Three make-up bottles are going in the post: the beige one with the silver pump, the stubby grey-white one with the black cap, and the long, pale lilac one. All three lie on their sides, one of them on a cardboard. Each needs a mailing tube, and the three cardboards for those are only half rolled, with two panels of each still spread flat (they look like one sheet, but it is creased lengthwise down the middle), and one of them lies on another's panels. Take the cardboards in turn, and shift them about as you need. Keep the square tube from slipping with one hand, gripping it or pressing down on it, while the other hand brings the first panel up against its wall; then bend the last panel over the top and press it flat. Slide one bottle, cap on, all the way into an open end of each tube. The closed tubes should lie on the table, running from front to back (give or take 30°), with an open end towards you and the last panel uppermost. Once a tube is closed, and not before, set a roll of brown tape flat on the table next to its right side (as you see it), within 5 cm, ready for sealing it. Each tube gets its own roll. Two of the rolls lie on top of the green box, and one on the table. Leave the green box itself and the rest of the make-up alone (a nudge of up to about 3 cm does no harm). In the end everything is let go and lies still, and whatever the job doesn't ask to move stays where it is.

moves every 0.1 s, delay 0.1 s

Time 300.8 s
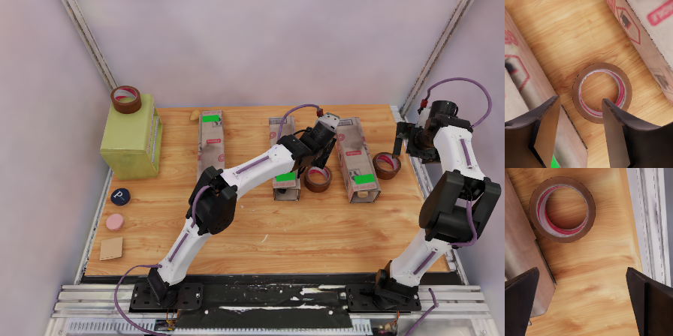C556 R615704393512587548597500476087 L540699396535566567587503451042

L429453520505490502500
L422467519504489503500
L418473521505489503500
L414481521505488503500
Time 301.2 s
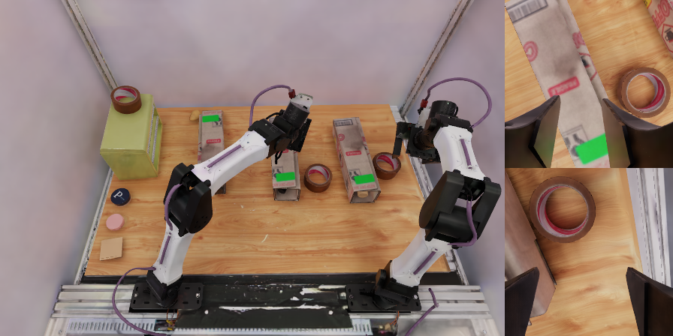C556 R615704393512587548597500476087 L519688403526564572592506462042

L414484521505488503500
L416485522506488502500
L417485521506489502500
L417485520505490502500
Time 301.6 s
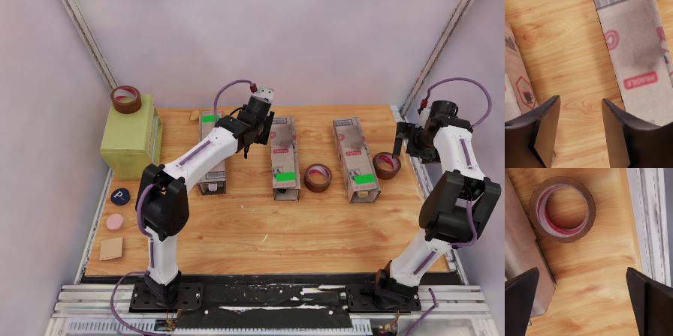C556 R615704393512587548597500476087 L491688409512564576596510476042

L418483519504490502500
L421480518504491502500
L423479517504491502500
L424477516503492502500
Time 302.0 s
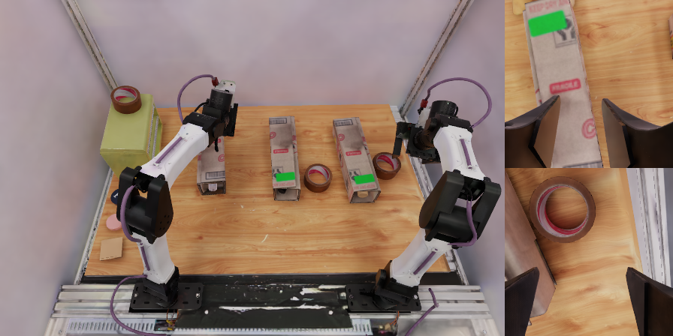C556 R615704393512587548597500476087 L464686416498563578599514491042

L424476516503491501500
L424473517504491501500
L425468519505491501500
L426469519504491501500
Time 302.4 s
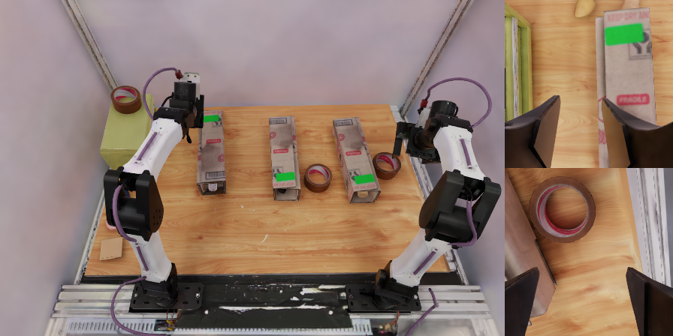C556 R615704393512587548597500476087 L437682421485561578598516507042

L425475519502491502500
L425485520499491502500
L425492519498490501500
L436495521498492500500
